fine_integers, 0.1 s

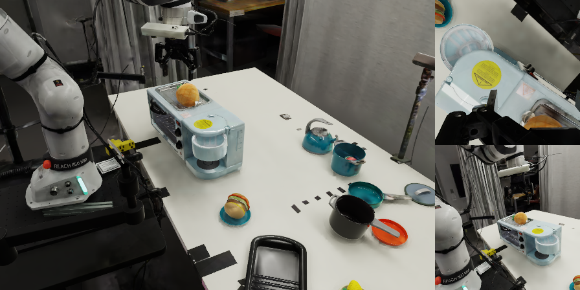R 360 42 365, -6 -7 -100, -68 73 -1, 87. Camera 54 -949 805, 34 76 -56, 91 -41 0
36014,4238,36521,11131,-28453,697,8738

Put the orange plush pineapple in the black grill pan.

40495,11637,35711,15449,-26846,269,8800
